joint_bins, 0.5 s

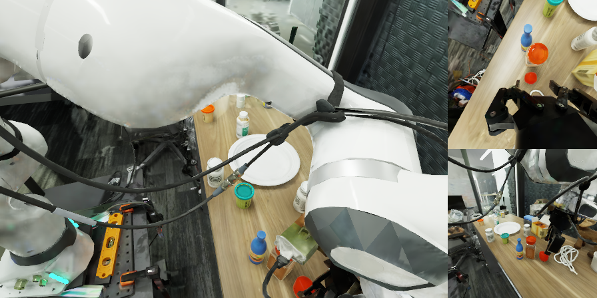R joints -23 22 -7 -99 10 109 30, 538 -265 81, -11 22 -97, 90 44 -1, 74. Camera 341 -361 549, 19 69 -69, 97 -26 0

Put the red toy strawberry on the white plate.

128 136 129 117 130 147 125 231
